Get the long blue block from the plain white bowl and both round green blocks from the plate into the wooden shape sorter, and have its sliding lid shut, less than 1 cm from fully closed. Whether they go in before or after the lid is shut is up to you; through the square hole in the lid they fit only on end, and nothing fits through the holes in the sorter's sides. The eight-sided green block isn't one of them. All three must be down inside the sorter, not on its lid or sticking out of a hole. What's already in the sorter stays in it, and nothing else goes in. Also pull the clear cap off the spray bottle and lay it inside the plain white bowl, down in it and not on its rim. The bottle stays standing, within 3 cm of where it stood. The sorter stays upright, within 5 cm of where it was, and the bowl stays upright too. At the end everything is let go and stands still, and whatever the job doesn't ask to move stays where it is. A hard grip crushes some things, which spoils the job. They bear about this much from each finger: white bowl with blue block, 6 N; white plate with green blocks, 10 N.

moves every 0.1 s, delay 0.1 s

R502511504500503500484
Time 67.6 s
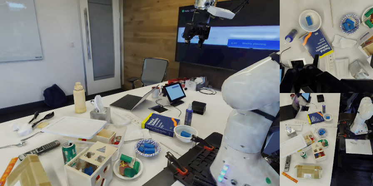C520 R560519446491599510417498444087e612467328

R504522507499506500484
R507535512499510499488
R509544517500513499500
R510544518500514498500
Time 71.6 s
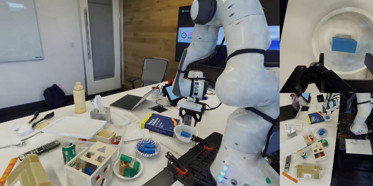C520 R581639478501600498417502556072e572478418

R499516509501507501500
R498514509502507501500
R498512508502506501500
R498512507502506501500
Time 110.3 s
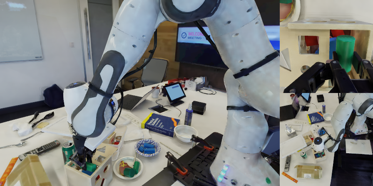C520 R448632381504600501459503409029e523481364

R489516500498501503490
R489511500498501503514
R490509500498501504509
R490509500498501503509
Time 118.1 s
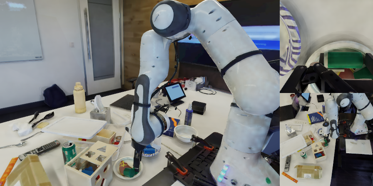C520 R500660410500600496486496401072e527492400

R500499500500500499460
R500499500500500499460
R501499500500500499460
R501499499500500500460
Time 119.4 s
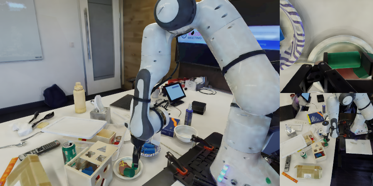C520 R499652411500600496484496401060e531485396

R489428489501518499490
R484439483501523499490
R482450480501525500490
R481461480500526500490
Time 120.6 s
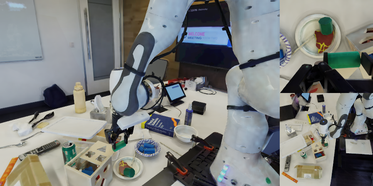C520 R478621400499600499422499438060e542466369

R476491491499527498490
R475494491500527498490
R474497492500528498490
R474500492500528498490
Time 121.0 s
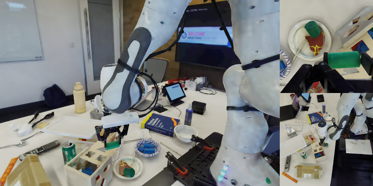C520 R471617396498600499407498462060e542466365

R474502492500528498490
R473504493500528498490
R473505493500528497490
R472506493500528497490
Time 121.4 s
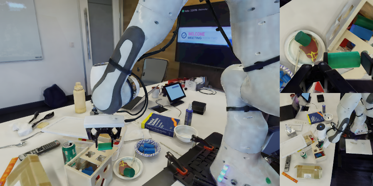C520 R463616392498600499401498490060e539468362

R473506493500527497490
R480506497500519498490
R482506498500517498490
R485506499500516498490
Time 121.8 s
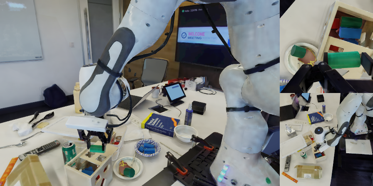C520 R456617389498600499401499514060e535470358

R486505500500516498490
R488504500500513498490
R490504500500511498490
R491504501500510498490
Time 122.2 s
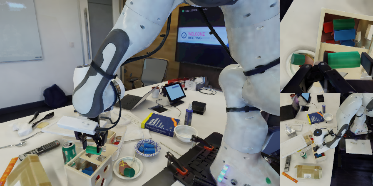C520 R452617387498600499404499529060e533472356

R491504501500510498490
R491504501500510498490
R491505501500509498490
R494505502500507498490
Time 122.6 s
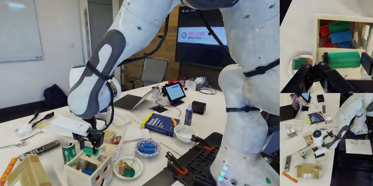C520 R449617386498600499408499538060e531474355

R497504503500504498490
R499504504
R500503505
R500503505
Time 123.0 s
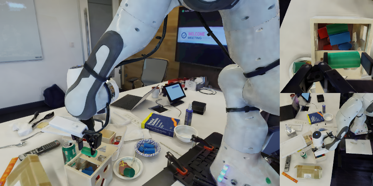C520 R448618385498600499409499542060e530474354

R501503505
R500503504
R500502503
R500502501
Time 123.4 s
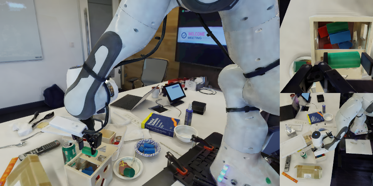C520 R448618386500600499409500542060e530475354

hold
hold
hold
hold
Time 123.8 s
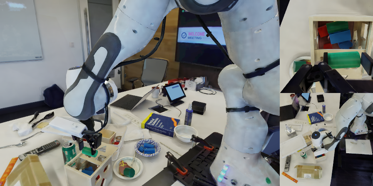C520 R448619386500600499409500542060e529476354

hold
R496501492
R491504483
R490511480
R490519481
R494527488
R496532495
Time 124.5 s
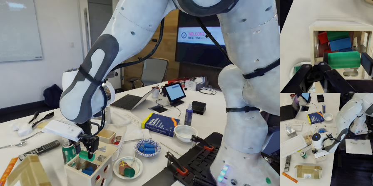C520 R446621382500600498409501542060e528477353

R496535501
R495535505
R495535506502499502490
R495534507501498503490
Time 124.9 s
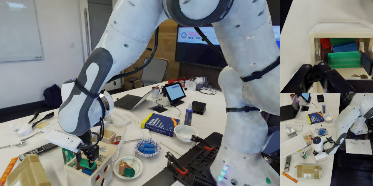C520 R447630380503600498410503543060e523482352

R494530506501498503490
R494527506501498503490
R494518505501497503490
R493510503501497503490
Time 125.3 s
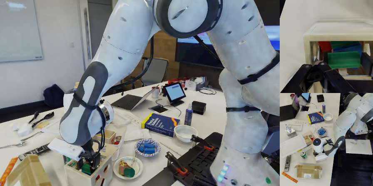C520 R447638382503600499410503544060e519487353

R493504502500497504514
R493501501500497504512
R495501501500497504512
R496501502500497503506
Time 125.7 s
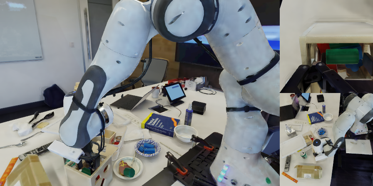C520 R446640382502600499410503544069e518489353

R498493501500498502500
R500486501
R501473500
R501461500
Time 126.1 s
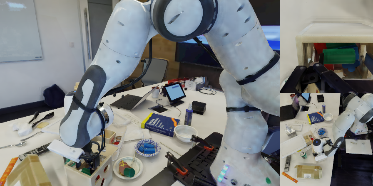C520 R445639382500600499410501543072e518488354

R504452500
R510448498
R513454497
R516462496501500497500
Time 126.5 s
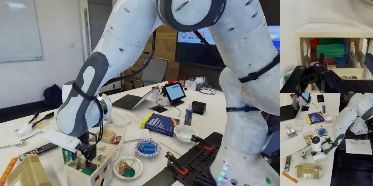C520 R442629383497600498409498542072e522484354

R517475497501500496500
R517485497501501496500
R516492498502501496500
R515494498502501496500
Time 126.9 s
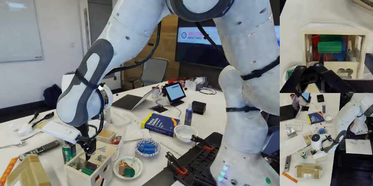C520 R442622383496600497409498541072e526479354

R514494499502501496500
R513494499502501496500
R511494498501502497500
R507494498
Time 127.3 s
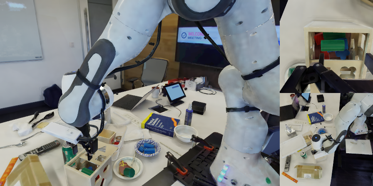C520 R444622383499600499409499541072e526478353

R504496499
R502498500
hold
hold
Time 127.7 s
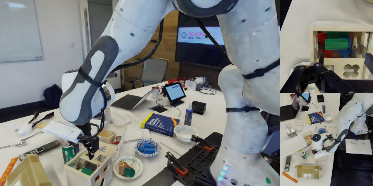C520 R446620382500600499409500542072e528477353

R499502500
R498502500
R498502500
R498502500
R498502500
R498502500
R498502500
R503502510500500500472
R507503520500500500472
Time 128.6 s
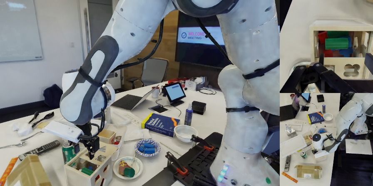C520 R446620382500600499409501542070e528477353

R513504534500500500476
R518504544500499500485
R518504545500498501495
R518503545
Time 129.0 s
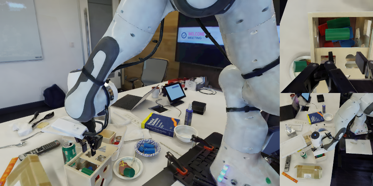C520 R450622390502600499410502544044e528477356

R518502544500497502500
R516501540500497503500
R517501541500498503500
R518501542500498503500
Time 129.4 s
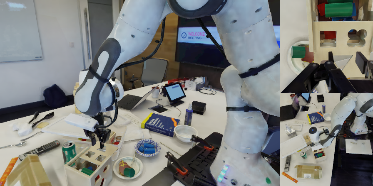C520 R456623403503600499410503544044e527477361

R517500540500498503500
R517502541500498503500
R517504542500498503500
R513504534500498504500
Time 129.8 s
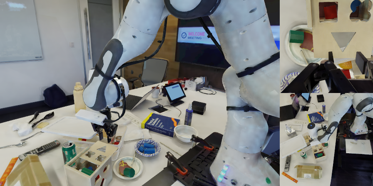C520 R461624415503600499410503544044e528477366

R509514526500498504500
R505524518500498504500
R500531508500498503500
R496535502500498503500
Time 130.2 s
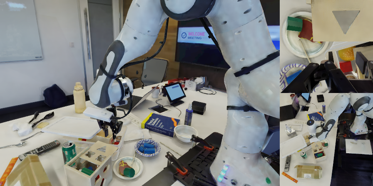C520 R466626422502600498410503544044e527478370

R490528492501498503500
R483519485501498503500
R479510479501499503500
R478504476501500503500
